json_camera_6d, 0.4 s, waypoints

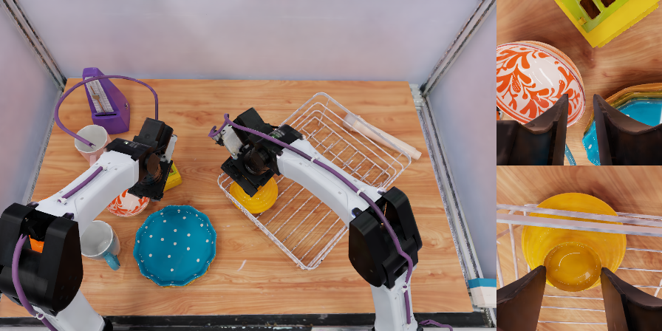R 14 40 890, -29 22 93, 64 -68 36, 56. L -247 70 886, -16 20 97, 96 27 10, 25. Camera 891, 2 -47 -88
{"right": {"position": [0.014, 0.040, 0.890], "rotation": [-0.713, -0.699, -0.055, 0.640, -0.681, 0.356], "gripper": 0.056}, "left": {"position": [-0.247, 0.070, 0.886], "rotation": [0.244, -0.941, 0.235, 0.956, 0.274, 0.105], "gripper": 0.025}}

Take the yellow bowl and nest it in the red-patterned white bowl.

{"right": {"position": [0.036, 0.030, 0.864], "rotation": [-0.700, -0.709, -0.085, 0.639, -0.675, 0.368], "gripper": 0.017}, "left": {"position": [-0.221, 0.038, 0.819], "rotation": [0.123, -0.975, 0.186, 0.990, 0.106, -0.098], "gripper": 0.035}}
